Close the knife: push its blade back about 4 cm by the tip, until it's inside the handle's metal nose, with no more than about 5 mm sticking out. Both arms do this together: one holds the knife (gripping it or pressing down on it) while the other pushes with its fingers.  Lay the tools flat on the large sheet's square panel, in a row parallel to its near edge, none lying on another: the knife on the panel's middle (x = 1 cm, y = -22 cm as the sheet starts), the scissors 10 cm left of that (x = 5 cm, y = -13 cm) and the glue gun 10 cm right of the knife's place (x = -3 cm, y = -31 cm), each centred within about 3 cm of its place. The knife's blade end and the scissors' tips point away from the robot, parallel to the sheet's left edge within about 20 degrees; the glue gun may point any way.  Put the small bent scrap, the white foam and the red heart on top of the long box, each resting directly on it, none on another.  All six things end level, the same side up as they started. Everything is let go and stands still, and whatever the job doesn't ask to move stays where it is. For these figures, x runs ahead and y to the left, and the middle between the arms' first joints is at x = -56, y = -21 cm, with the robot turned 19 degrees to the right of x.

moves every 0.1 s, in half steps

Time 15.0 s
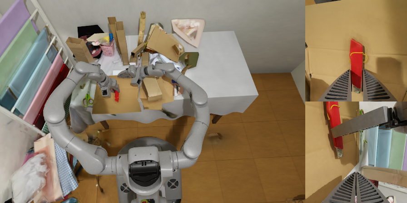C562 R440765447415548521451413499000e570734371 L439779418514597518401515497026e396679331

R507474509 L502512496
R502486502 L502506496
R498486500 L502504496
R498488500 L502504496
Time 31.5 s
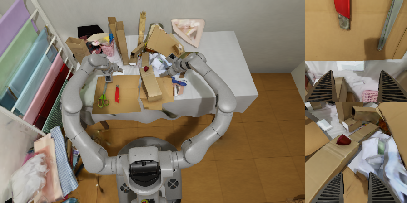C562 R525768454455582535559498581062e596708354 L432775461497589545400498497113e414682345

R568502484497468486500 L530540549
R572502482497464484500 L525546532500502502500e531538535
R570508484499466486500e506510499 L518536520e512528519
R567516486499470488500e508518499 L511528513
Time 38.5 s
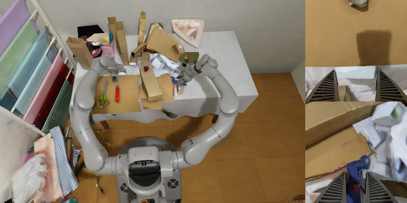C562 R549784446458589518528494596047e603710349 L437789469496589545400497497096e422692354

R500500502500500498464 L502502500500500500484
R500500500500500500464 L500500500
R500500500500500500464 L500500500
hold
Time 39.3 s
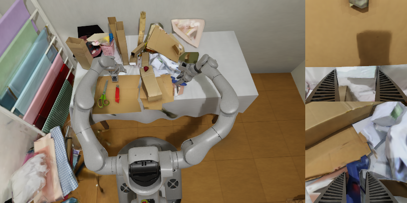C562 R549784446458589518528494596047e603710349 L438789469496589545400497497095e422692354

L500500500500500500485
L500500500500500500491
L500500500500500500491
L500500500500500500491
R500484500 L500484500
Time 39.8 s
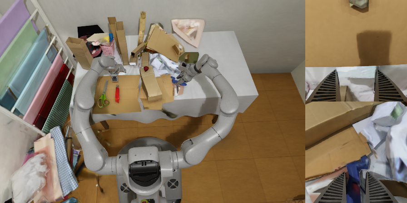C562 R549784446458589518528494596047e603710349 L437789469496589545400497497092e422692354

R500468500 L500468500
R502444502 L502444502
R502430504 L504428502
R501450506 L504450502
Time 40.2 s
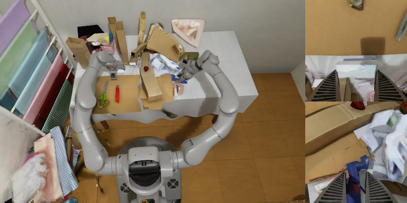C562 R549775445458589517528495596047e601707349 L437779469495589545400497497092e425690354

R501478506 L504480500
R502494504 L504496500
R502494504 L504496500
R502494504 L502496502
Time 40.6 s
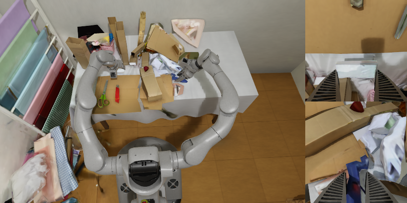C562 R549774446458589518528494596047e601706349 L437778469495589545400496497092e426689353

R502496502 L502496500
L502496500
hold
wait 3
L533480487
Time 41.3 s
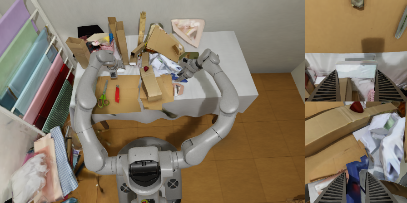C562 R549773446458589518528494596047e601706349 L439778468496589545400497497092e426688353

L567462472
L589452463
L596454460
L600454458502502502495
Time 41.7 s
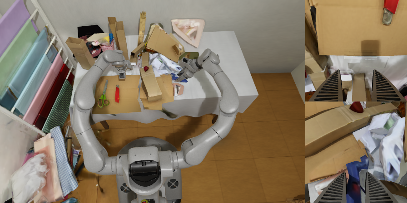C562 R549773446458589518528494596047e601706349 L456769460496589545400497497080e427681349

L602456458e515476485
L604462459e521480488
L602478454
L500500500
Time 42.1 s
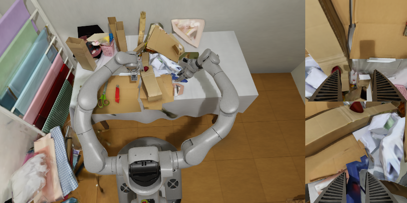C562 R549773446458589518528494596047e601706349 L474762453496589545400497498081e431677346

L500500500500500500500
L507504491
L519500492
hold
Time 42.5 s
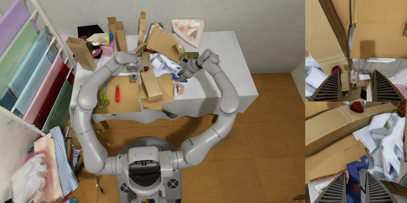C562 R549773446458589518528494596047e601706349 L475762453496589545400497497081e431677346

hold
L466508519498502500533
L433514536496506500533
L420542539496506502518
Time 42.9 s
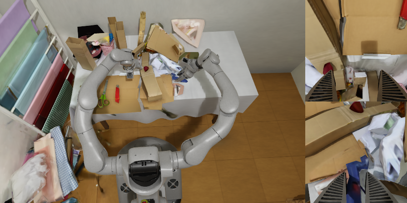C562 R549773446458589518528494596047e601706349 L467764458497589545400497500112e431680348

L423564536494504501500
L435568529494504499500
L448566522e486542523
L463556513
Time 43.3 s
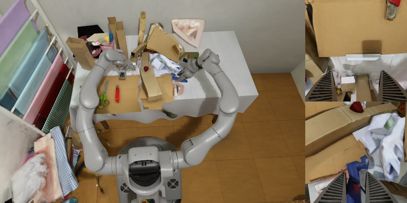C562 R549773446458589518528494596047e601706349 L455775464497590543400496502113e429687353

L471550508
L482534504
L488522503
L492512503
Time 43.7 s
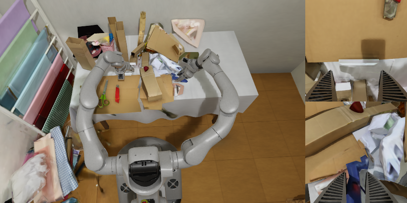C562 R549773446458589518528494596047e601706349 L452780465498591542400497502113e428690354

L494508501
L496506500
L496506500
L496506500
L496506498
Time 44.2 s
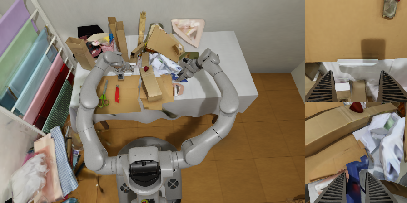C562 R549773446458589518528494596047e601706349 L452781465498591542400497502113e428691354

hold
hold
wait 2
L498504502500500500507
L498508502500500500507
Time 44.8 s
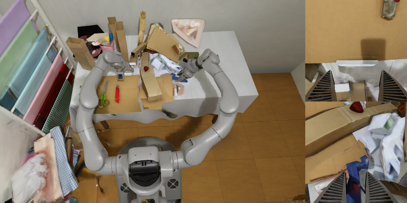C562 R549773446458589518528494596047e601706349 L451781465498591542400497502117e427691355

L500510500
L500508500
L498508500
L500510500
